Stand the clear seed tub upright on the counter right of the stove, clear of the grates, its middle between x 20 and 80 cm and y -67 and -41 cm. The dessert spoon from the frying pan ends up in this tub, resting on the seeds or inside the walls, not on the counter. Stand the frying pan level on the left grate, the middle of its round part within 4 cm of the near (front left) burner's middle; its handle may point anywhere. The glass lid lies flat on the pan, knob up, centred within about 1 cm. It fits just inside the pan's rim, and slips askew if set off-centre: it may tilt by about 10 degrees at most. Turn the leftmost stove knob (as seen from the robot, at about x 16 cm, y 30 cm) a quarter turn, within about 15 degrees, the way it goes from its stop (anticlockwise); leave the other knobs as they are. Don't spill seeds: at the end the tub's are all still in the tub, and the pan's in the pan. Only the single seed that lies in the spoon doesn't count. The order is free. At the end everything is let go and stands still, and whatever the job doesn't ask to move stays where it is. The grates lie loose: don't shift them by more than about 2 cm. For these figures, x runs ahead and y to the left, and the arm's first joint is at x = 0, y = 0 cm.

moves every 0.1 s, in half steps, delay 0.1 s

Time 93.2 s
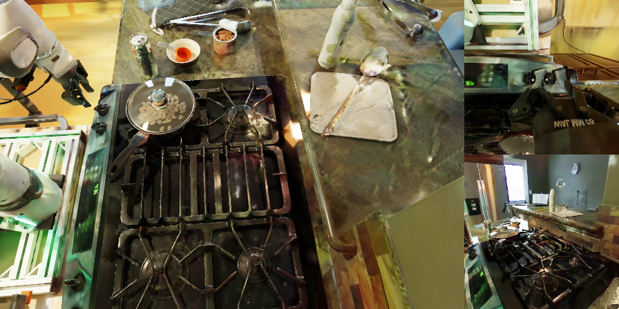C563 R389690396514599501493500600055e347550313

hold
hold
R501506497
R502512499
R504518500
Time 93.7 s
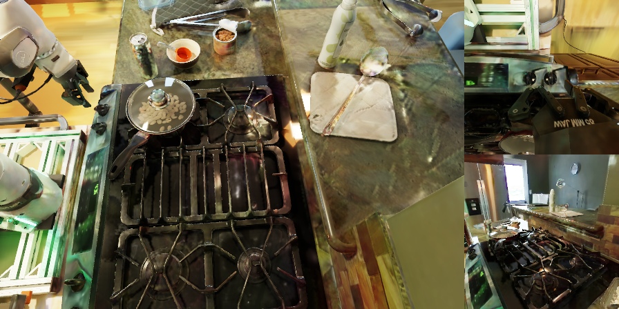C563 R390690396514599500493501600055e347550313

R504522500
R504524505
R504524509
R504524509
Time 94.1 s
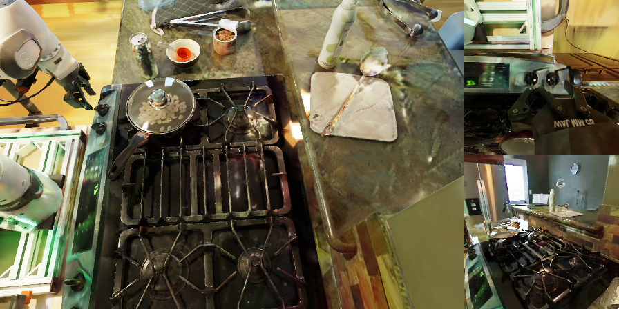C563 R390692395514599498494503600055e349549316

R504524509
R504524509
R504524509
R502524510
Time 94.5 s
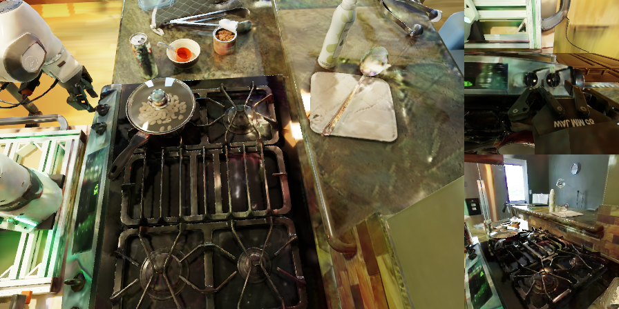C563 R391695395514599498494503600055e350549319

R502526510
R502526510
R502526510
R502524510
